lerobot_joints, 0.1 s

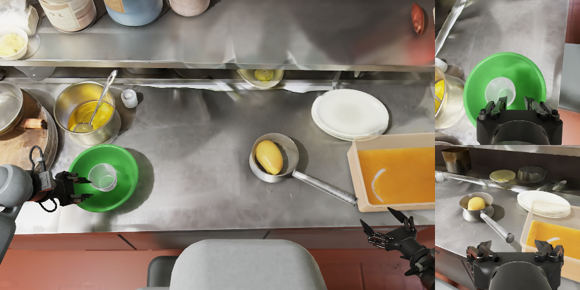R joints 84 -73 -85 116 4 -29 -78, 300 -461 159, 76 29 -58, 37 -93 3, 89. L joints 80 -17 -44 -109 -7 20 66, 387 357 136, 28 -38 -88, -95 -25 -19, 37. Camera 46 -5 1233, 40 -1 -92, -1 -100 1
{"right_j1.pos": 83.6, "right_j2.pos": -72.7, "right_j3.pos": -85.4, "right_j4.pos": 116.1, "right_j5.pos": 3.8, "right_j6.pos": -29.2, "right_j7.pos": -78.3, "right_grip.pos": 100, "left_j1.pos": 80.3, "left_j2.pos": -16.9, "left_j3.pos": -44.0, "left_j4.pos": -108.8, "left_j5.pos": -7.2, "left_j6.pos": 19.8, "left_j7.pos": 66.1, "left_grip.pos": 42}

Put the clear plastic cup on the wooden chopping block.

{"right_j1.pos": 83.6, "right_j2.pos": -72.7, "right_j3.pos": -85.4, "right_j4.pos": 116.1, "right_j5.pos": 3.8, "right_j6.pos": -29.2, "right_j7.pos": -78.3, "right_grip.pos": 100, "left_j1.pos": 74.6, "left_j2.pos": -16.7, "left_j3.pos": -35.4, "left_j4.pos": -107.8, "left_j5.pos": -7.2, "left_j6.pos": 20.2, "left_j7.pos": 63.0, "left_grip.pos": 40}
